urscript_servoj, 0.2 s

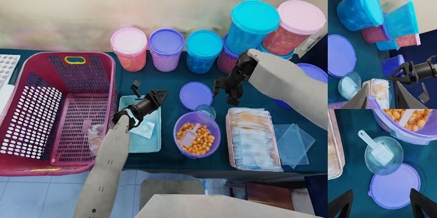R joints -44 -48 64 92 25 43 78, 530 -199 234, -15 16 -97, 18 97 14, 71. L joints -14 14 -9 -112 80 37 -8, 504 65 305, 69 -68 -25, -8 -41 91, 34. Torso joints -88. Base. Head 0 66. Camera 166 61 895, 41 1 -91, 1 -100 0
servoj([-0.7697, -0.8380, 1.1238, 1.5971, 0.4347, 0.7464, 1.3578]) # right
rq_move(53) # right
servoj([-0.2416, 0.2392, -0.1610, -1.9634, 1.4025, 0.6379, -0.1373]) # left
rq_move(159) # left
set_torso([-0.088])
set_base([0.000, 0.000, 0.0000])
set_head([0.0000, 1.1562])

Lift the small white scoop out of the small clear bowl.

servoj([-0.7697, -0.8380, 1.1240, 1.5965, 0.4654, 0.7810, 1.3333]) # right
rq_move(51) # right
rq_move(157) # left
set_head([0.0000, 1.1577])
